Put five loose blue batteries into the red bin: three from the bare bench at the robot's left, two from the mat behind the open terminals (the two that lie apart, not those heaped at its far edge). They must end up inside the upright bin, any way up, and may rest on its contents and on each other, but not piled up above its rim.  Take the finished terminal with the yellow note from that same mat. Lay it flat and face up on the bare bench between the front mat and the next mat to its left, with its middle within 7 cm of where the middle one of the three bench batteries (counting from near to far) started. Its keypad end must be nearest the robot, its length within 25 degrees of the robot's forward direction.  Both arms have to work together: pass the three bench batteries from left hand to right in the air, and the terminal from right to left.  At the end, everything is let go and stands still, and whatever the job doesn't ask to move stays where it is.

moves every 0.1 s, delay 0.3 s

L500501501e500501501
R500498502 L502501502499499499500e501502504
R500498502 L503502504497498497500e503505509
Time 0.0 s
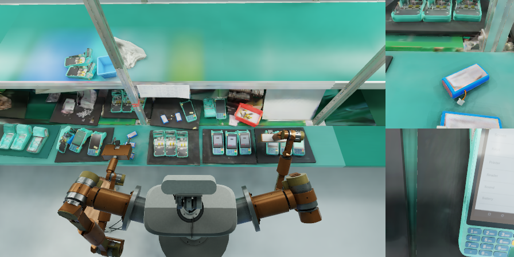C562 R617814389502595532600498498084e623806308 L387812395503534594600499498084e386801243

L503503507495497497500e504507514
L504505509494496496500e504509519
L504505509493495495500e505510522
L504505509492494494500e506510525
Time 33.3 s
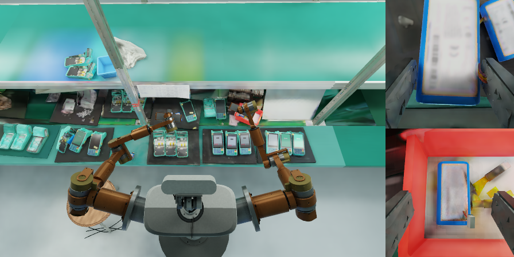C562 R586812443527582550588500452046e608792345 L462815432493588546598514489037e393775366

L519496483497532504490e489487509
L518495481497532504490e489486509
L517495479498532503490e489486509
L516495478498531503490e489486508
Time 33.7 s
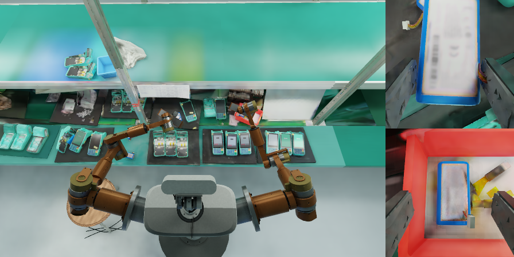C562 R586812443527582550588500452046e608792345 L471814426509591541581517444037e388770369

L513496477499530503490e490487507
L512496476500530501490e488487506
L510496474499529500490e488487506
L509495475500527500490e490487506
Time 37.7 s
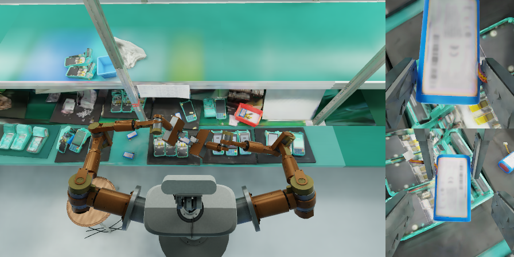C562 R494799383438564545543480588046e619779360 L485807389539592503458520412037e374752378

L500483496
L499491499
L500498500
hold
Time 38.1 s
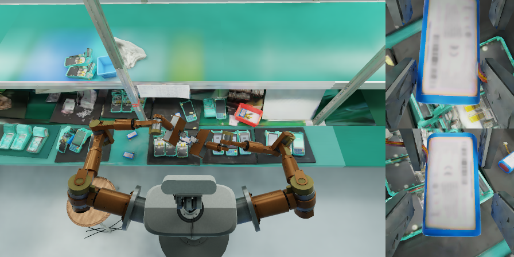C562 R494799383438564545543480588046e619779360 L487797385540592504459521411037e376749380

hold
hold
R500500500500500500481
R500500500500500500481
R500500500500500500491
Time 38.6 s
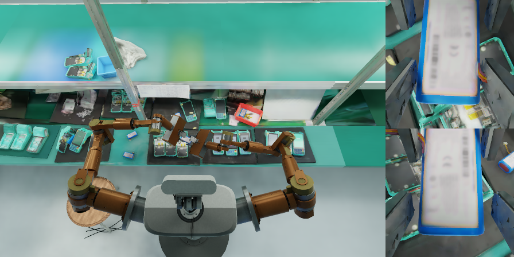C562 R494799383438564545543480588046e619779360 L487796385540592504459521411037e376748380

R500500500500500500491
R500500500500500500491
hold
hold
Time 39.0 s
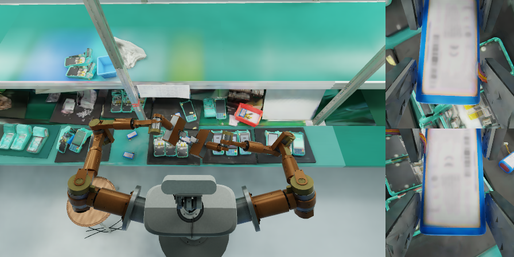C562 R494799383438564545543480588036e619779360 L487796385540592504459521411037e376748380

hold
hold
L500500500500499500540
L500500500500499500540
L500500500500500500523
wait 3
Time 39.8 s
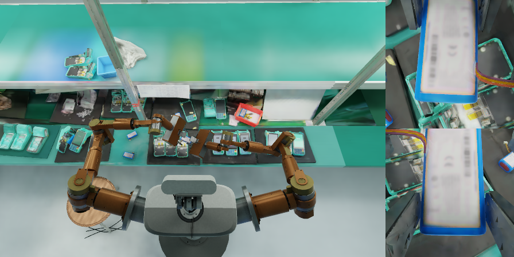C562 R494799383438564545543480588036e619779360 L487796385540592504460521411076e376748380

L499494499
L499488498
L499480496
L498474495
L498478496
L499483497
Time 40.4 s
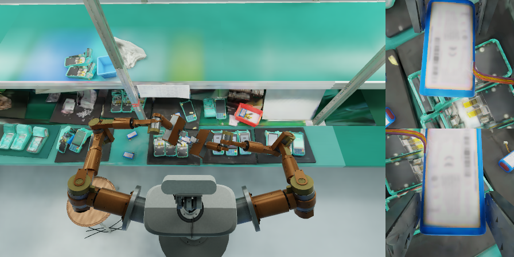C562 R494799383438564545543480588036e619779360 L487793384540592504460521411076e376747381

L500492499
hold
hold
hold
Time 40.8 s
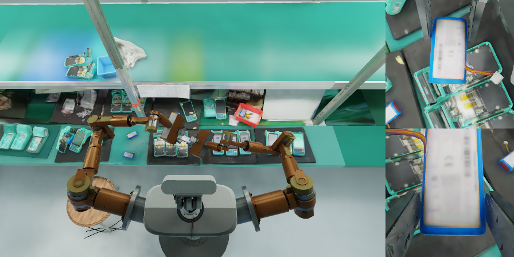C562 R494799383438564545543480588036e619779360 L486785383540592504460521411076e377743383

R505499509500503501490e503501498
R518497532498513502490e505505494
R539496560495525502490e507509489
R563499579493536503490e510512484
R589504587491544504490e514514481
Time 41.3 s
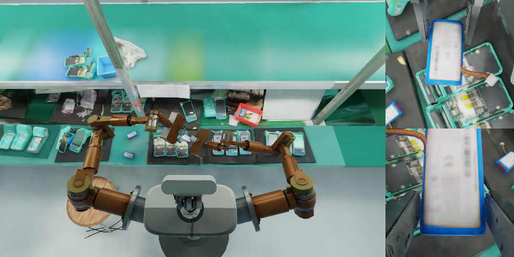C562 R495798387439563548547480586036e619779359 L487784383540591504460522411076e377742383

R613512582489549505490e516515478
R630519567488552505490e517515476
R637525545488551504490e516513477
R633527523488548503490e516510479
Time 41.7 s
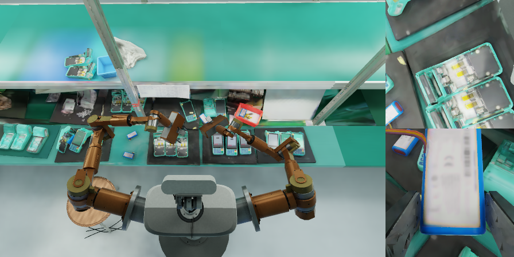C562 R527798420469567567588493548036e624784353 L487784383540591504460522411076e377742383

R614526505490541503490e513508482
R586521495492531502490e510506485
R551513493495518501490e506504491
R518506497498506500490e503501496
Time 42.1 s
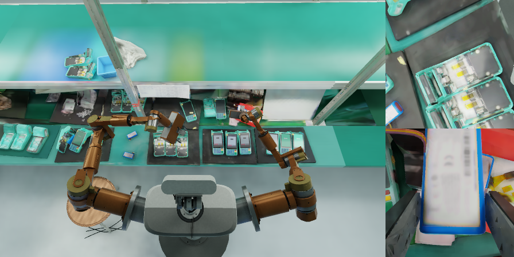C562 R585808436515579560597501475036e630789344 L487784383540591504460522411076e377742383

R503501500
hold
hold
hold
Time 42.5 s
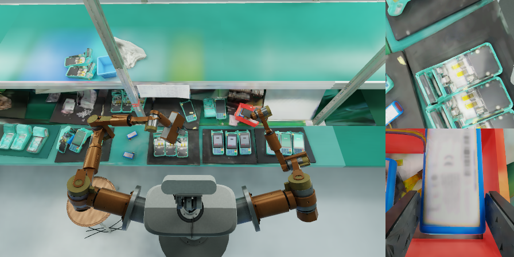C562 R604813434527582550588500453036e633791340 L487784383540591504460522411076e376743383

L495504503498498499500e492504497
L483514511494493496500e472513488
L465527520490486492500e448522476
L445539528487479490500e428527460
L425548533486474489500e417524446
L405553534487471490500e411515433
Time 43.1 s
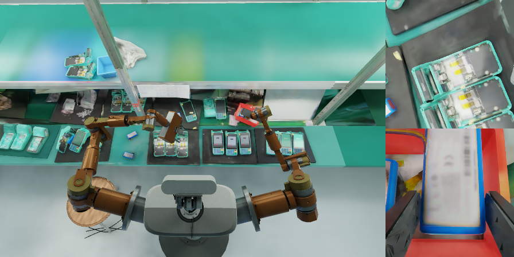C562 R604813434527582550588500453036e633791340 L482788386544590502467518407076e368746378

L388553530491469493500e414501425
L379548523495470496500e423486423
L379538515497473499500e436475428
L386528508499477501500e450469438
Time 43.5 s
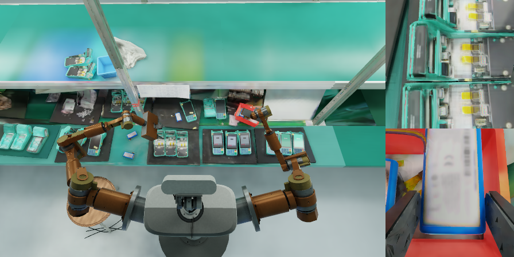C562 R604813434527582550588500453036e633791340 L448807401557582506508502400076e334753357

L410517503501483503500e465470454
L445508500501490503500e481480474
L479504499500496501500e493492490
L496501500
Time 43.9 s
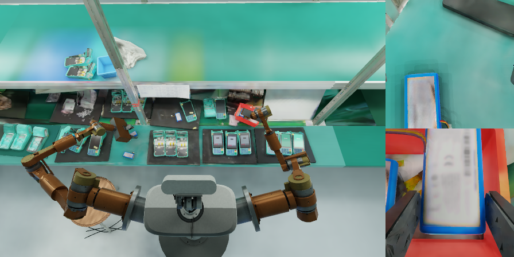C562 R604813434527582550588500453036e633791340 L400822408552582524544499410076e309744330

hold
hold
hold
R500506500
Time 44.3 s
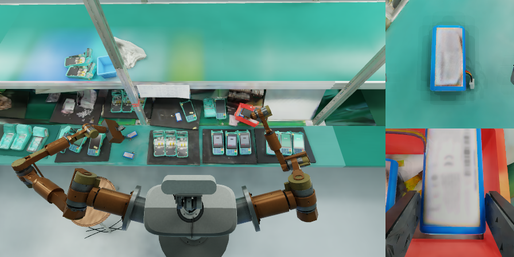C562 R604813434527582550588500453036e633791340 L390823409550582528549500413076e304740324

R500510499
R500510499
R500509500
R500509500
R501508500
R500508499
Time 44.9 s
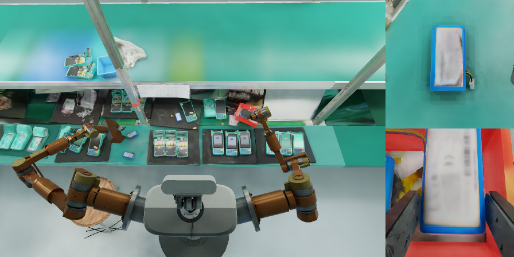C562 R604816434527582550588500453036e633792339 L390823409550582528549500413076e304740324

R500507500
R500506500
R500505500
R500505500
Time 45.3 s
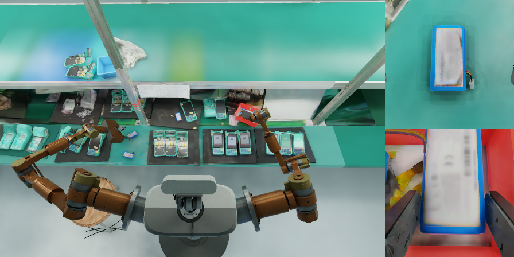C562 R604820434527582550588500453036e633792337 L390823409550582528549500413076e304740324

R500505500
R500504500
R500502500
R500502500
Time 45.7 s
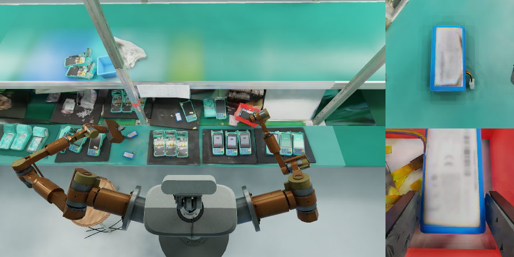C562 R604821434527582550588500453036e633793336 L390823409550582528549500413076e304740324

R500503500
R500503500
R500503500
R500503500
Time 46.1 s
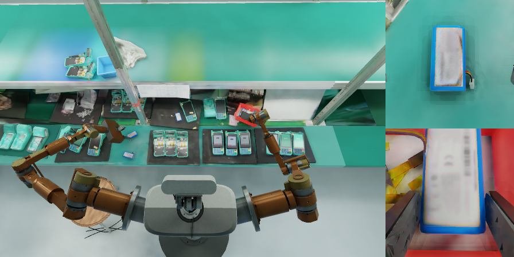C562 R604823434527582550588500453036e633793336 L390823409550582528549500413076e304740324

R500502500
R500502500
R500503500
R500503499
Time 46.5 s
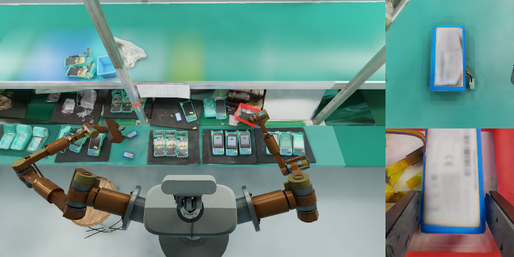C562 R603824434527582550588500453036e632794335 L390823409550582528549500413076e304740324

R500502499
R500502500
R500503500
R500502500
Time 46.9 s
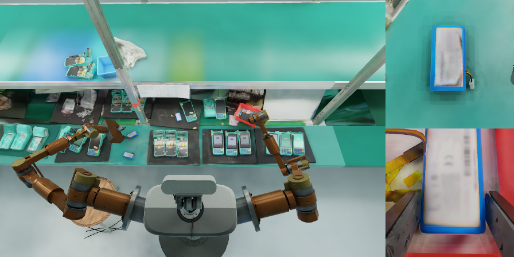C562 R604825434527582550588500453036e632794335 L390823409550582528549500413076e304740324

hold
hold
hold
hold
